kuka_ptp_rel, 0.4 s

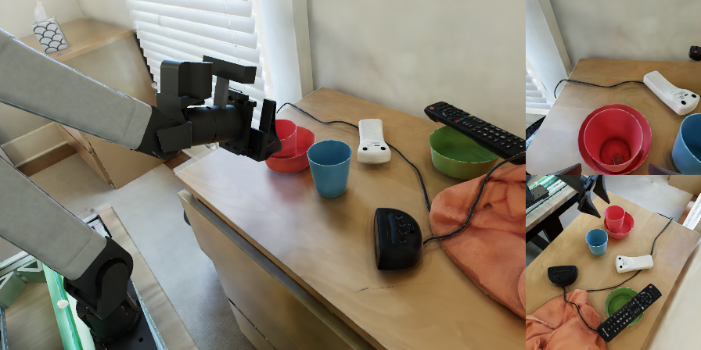R joints 24 78 27 26 6 6, 339 138 91, 86 27 -42, 28 -96 -5, 74. Camera 97 -365 460, 33 71 -63, 84 -53 -16

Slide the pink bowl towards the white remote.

PTP_REL {A1 -0.58, A2 4.74, A3 1.15, A4 3.06, A5 -0.83, A6 -1.18}
